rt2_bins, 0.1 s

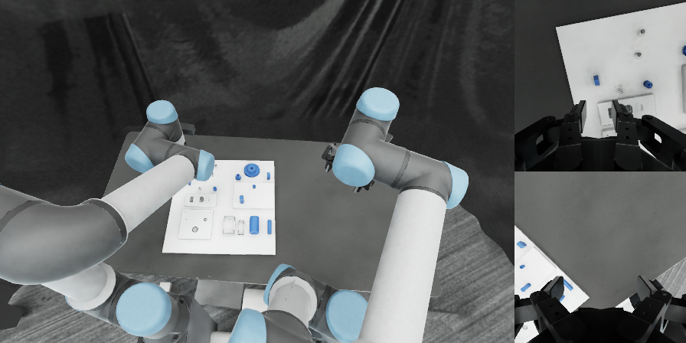R 332 -250 311, 1 1 -100, -66 -75 -1, 85. L 462 248 133, 2 0 -100, -15 -99 0, 31. Camera -114 -31 1032, 54 2 -84, 4 -100 0

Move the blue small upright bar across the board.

0 128 128 128 128 128 128 0 128 128 122 128 128 138 165
